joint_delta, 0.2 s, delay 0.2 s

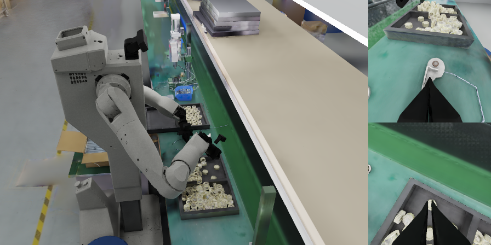R joints -43 -49 78 111 -87 -32 -43, 523 -83 87, 53 25 -81, 44 -90 1, 7. L joints -4 51 -33 -101 17 1 48, 389 143 17, 10 -85 -52, -99 -12 1, 0. Camera 130 -1469 1299, 12 82 -56, 99 -14 0

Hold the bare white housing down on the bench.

R546517498511424620341540
